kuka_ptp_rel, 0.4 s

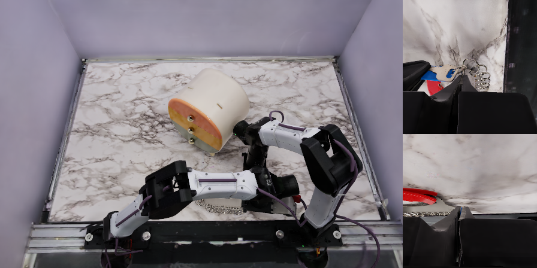R joints 33 103 60 -58 -11 42, 155 -130 27, -29 6 -96, -17 -99 -1, 3. L joints -80 127 101 -55 -3 20, 100 -114 32, 8 -14 -99, -98 16 -10, 2. Camera -164 38 965, 49 0 -87, -1 -100 0

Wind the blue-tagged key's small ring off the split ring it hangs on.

R: PTP_REL {A1 -0.10, A2 -0.02, A3 -0.07, A4 0.09, A5 0.01, A6 -0.10}
R: GRIP(0.0)
L: PTP_REL {A1 -0.05, A2 -0.18, A3 -0.13, A4 0.27, A5 -0.48, A6 -0.08}
L: GRIP(0.0)
